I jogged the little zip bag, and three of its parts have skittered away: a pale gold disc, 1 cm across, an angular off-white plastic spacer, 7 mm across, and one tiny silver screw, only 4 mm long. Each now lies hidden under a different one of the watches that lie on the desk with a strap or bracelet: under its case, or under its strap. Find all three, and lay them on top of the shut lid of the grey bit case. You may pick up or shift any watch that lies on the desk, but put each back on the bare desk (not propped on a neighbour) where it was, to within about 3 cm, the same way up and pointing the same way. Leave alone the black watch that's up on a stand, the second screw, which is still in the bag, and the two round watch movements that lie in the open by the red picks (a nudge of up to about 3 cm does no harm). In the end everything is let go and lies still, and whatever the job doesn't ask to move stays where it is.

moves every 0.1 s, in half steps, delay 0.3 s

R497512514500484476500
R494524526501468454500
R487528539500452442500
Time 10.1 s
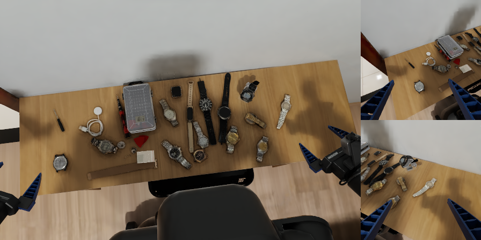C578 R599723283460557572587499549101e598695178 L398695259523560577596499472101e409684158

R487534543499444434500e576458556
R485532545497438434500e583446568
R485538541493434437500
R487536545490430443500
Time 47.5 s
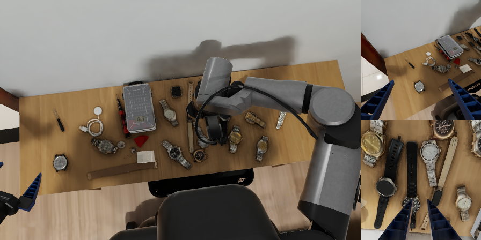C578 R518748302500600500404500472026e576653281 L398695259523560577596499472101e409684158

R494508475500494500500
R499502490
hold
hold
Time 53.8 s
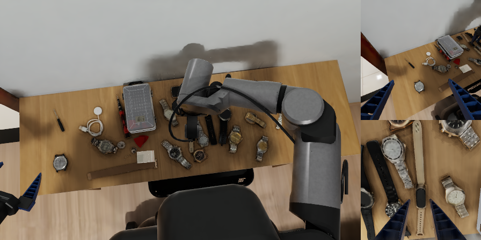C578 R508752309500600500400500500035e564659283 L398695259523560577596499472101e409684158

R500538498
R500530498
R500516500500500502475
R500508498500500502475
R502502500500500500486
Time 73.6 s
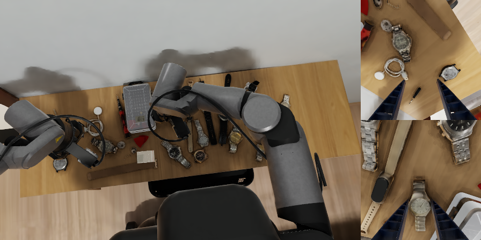C578 R490758309500600500412500452039e546663281 L417738281500600500443500418059e389640230

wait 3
R509484515
R518466527
R534466559
R542480577
R539492565
R525496542
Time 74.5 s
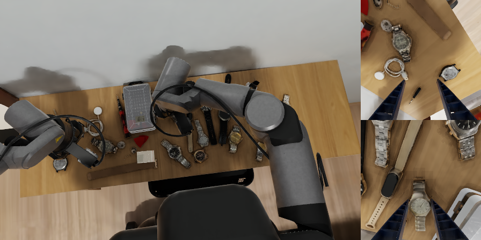C578 R494755315500600500413500451039e546662281 L417738281500600500443500418059e389640230

R507498517
R500498504
R496498498
R496496498
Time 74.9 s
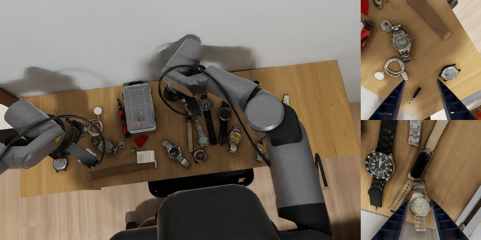C578 R501754325500600500412500452039e546662281 L417738281500600500443500418059e389640230

R498496498
R498496498
hold
hold
R518492497500504500490 L527502510500524500500
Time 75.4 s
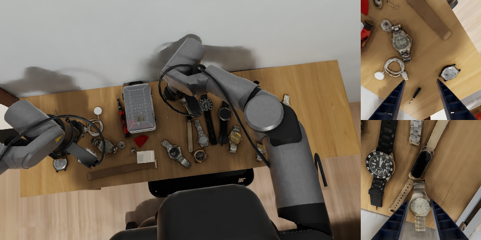C578 R500754325500600500412500452039e547662281 L417738281500600500443500418059e389641231

R539488493500508500490 L557504520500550500500
R573484489502514500490 L590504533500572498500
R598484481500518500490 L601502540500586498500
R602486480500518500490 L607502544500588500500
R592488481500518500490 L607504544502588500500
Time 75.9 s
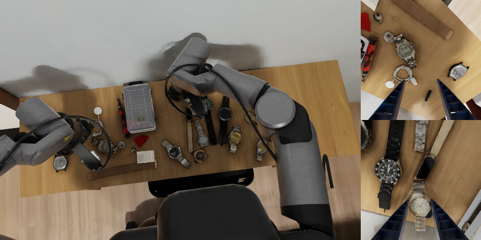C578 R510751323499600500408499460039e559658282 L429739285500600500414500448059e394643239

R567492483500512500490 L609504542502588498500e557534566
R549496490500508500490 L607504542500588500500e563532563
R523500494 L609506540500588500460
R508502499 L607504542502588500460
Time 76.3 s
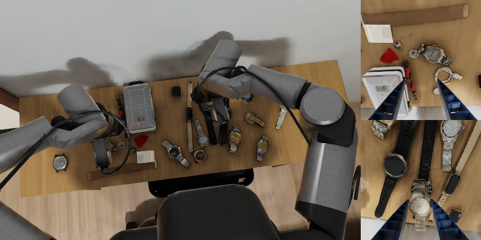C578 R526748320499600500405500470039e574654282 L449740293500600500400500505059e403648251

L607504542500586500470
L607504540500586500489
L596524535500574498500
L580544530500562498500
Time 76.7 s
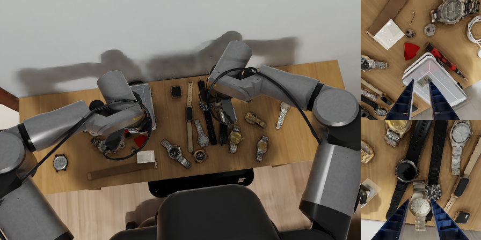C578 R529748319499600500404499472039e578653281 L471742301499600500426500567018e419654263

L545554515500534500500
L518552503500510500500
Re496490502 L502530502e514506503
Re496490502 L502510500e508496503
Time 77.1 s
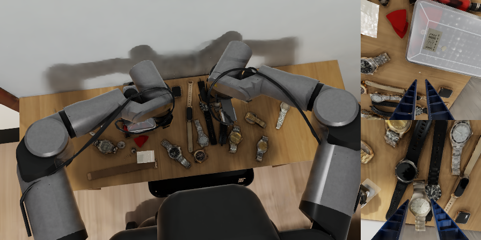C578 R529748319499600500404499472039e578653281 L487749307501600500462500593015e433658269

R502496502 L500498504
hold
hold
hold
